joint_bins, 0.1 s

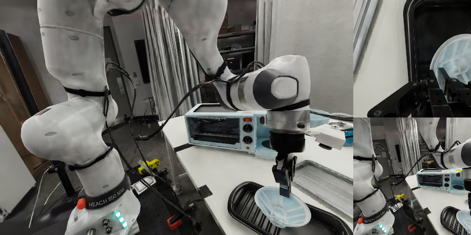R joints -29 15 0 -132 -22 139 -115, 415 -272 69, -21 -17 -96, -94 -22 25, 12. Camera 62 -427 426, 40 86 -32, 87 -46 -16

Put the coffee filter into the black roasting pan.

128 129 128 128 128 129 128 0
